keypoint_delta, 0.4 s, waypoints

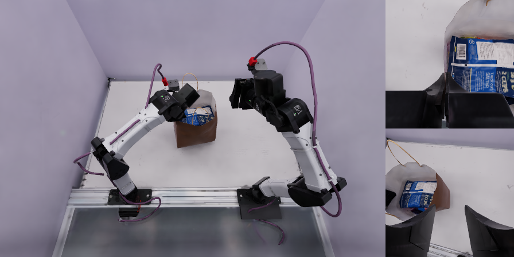R 173 557 450, -24 50 83, 97 13 20, 53. L -77 694 458, -15 76 64, 98 2 21, 3. Camera 969, 0 87 49, 100 -1 0

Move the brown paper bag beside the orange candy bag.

R435529533531561470524542464 L499500499495501499503501501
